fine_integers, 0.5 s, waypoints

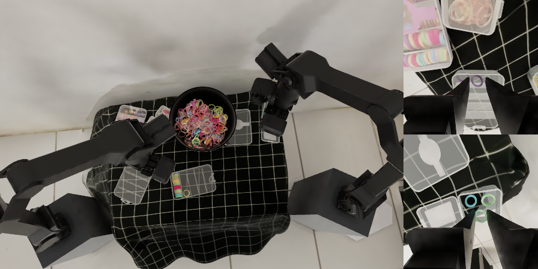R 269 -228 32, 0 0 -100, 89 -46 -1, 14. L 153 160 25, 0 7 -100, -48 -87 -6, 25. Camera -2 6 829, 27 -2 -96, -9 -100 0
26928,-22835,3232,-26824,-16262,38,1422,15271,16020,2517,-29768,7660,227,2481

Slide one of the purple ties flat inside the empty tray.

26921,-22869,3320,-26771,-16402,88,2558,15305,16039,2488,-29794,7633,224,886
